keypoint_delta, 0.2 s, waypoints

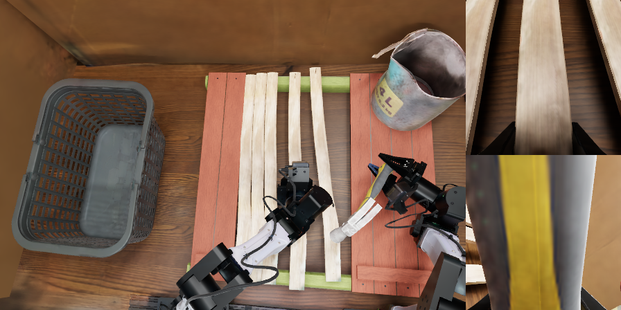R 236 927 223, -78 -1 63, 43 -74 52, 36. L 44 1067 224, 2 63 78, 100 1 -4, 35. Camera 1128, -12 96 26, 99 13 0

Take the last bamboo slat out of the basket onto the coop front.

R500500500515473519485526482 L499509502466499501535500499
